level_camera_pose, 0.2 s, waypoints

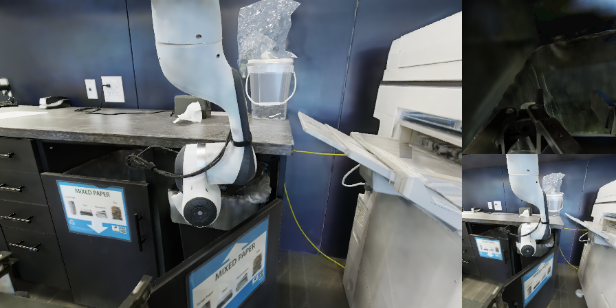R -82 320 741, -6 18 98, 96 28 0, 55. Camera 161, 0 30 95, 100 0 0
R479580435494518598596528500055

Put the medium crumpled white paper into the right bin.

R474571421482520596597520514055
